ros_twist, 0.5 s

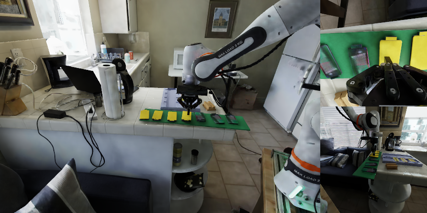R 515 -5 49, -1 -3 -100, 93 38 -2, 0. Camera 225 698 460, 50 -74 -45, -83 -56 1

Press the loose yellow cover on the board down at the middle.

twist: {linear: {x: -0.004, y: 0.000, z: -0.024}, angular: {x: -0.01, y: 0.02, z: 0.01}}
gripper: {position: 0.000}
